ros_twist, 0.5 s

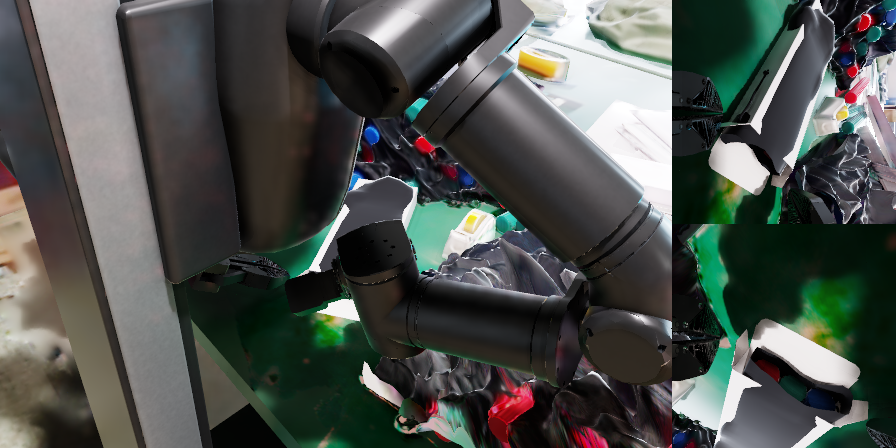R 203 -70 42, 54 33 -77, 36 74 57, 0. L 124 107 29, 82 -36 -44, -40 -91 1, 0. Camera -402 -561 716, 57 59 -57, 72 -70 0

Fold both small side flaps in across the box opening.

right_twist: {linear: {x: -0.028, y: 0.035, z: -0.016}, angular: {x: -0.10, y: -0.12, z: 0.33}}
right_gripper: {position: 0.000}
left_twist: {linear: {x: 0.003, y: -0.050, z: 0.000}, angular: {x: 0.00, y: 0.00, z: 0.00}}
left_gripper: {position: 0.000}
